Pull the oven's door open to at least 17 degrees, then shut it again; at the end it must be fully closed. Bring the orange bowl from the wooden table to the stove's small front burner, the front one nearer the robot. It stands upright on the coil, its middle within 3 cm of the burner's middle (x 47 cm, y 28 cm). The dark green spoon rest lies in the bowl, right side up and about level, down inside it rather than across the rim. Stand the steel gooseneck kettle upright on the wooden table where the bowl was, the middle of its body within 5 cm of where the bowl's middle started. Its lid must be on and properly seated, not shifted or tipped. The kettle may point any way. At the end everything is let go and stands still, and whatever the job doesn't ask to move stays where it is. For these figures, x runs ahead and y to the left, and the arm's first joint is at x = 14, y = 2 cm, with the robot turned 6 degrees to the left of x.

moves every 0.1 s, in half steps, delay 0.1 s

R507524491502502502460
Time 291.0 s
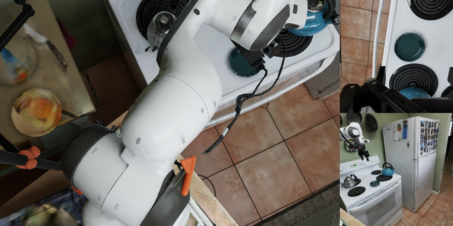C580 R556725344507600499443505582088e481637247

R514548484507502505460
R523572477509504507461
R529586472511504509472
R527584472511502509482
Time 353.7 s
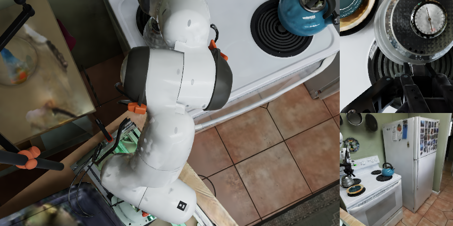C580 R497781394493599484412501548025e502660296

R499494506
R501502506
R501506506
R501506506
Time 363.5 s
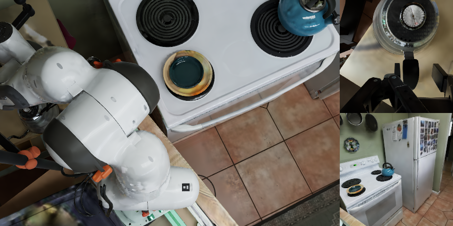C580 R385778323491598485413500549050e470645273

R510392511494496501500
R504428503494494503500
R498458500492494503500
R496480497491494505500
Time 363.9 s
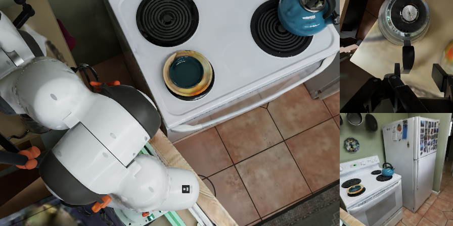C580 R388764325493599487413501550050e470641262

R494490497491496505500
R492492497491496505500
R492492497491496505500
R490492499493496505500
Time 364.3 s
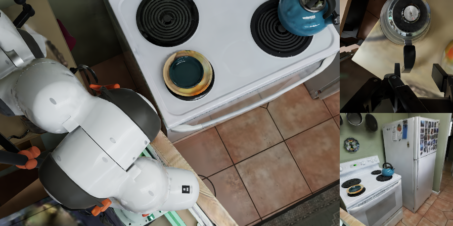C580 R388763325493599486413501549050e470641261

R490492499495496505500
R492496501
R494502499
R496504499
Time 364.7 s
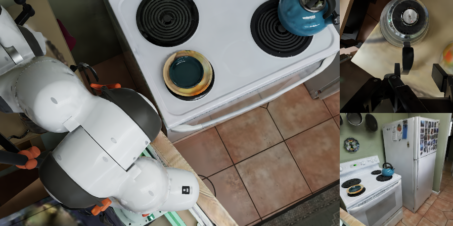C580 R387761324491598483412500547050e471641261

R498504500
hold
hold
hold
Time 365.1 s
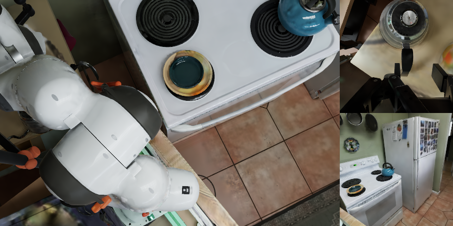C580 R387762324491598482412501547050e471641262

hold
hold
hold
hold
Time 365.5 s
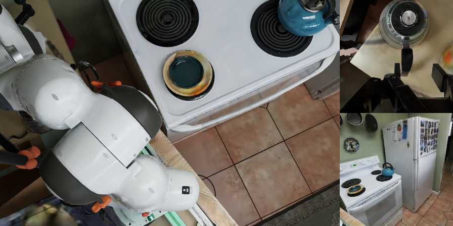C580 R387762324491598482412500547050e471641262

hold
hold
hold
hold
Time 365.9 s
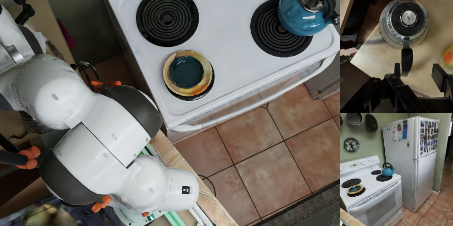C580 R387762324491598482412500547050e471641262

hold
hold
hold
hold
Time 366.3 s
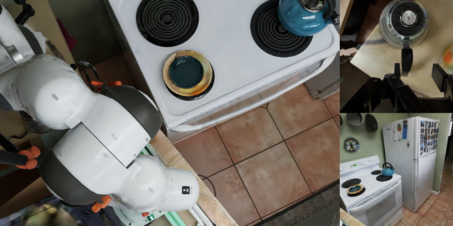C580 R387762324491598482412500547050e471641262

done
